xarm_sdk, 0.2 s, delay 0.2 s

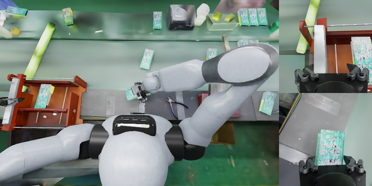R 279 11 77, 8 30 -95, 91 37 19, 75. L 213 715 183, 42 0 -91, -2 -100 0, 89. Camera 59 -9 934, 25 0 -97, 1 -100 0
right.set_servo_cartesian([278.9, 10.6, 76.9, 168.5, -13.8, 114.7])
right.set_gripper_position(713)
left.set_servo_cartesian([213.4, 715.0, 182.6, -179.7, -25.0, -1.4])
left.set_gripper_position(838)

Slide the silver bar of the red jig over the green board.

right.set_servo_cartesian([246.1, 72.8, 78.6, 172.0, -17.9, 104.4])
right.set_gripper_position(567)
left.set_servo_cartesian([213.3, 677.9, 181.6, -180.3, -24.9, -1.2])
left.set_gripper_position(850)
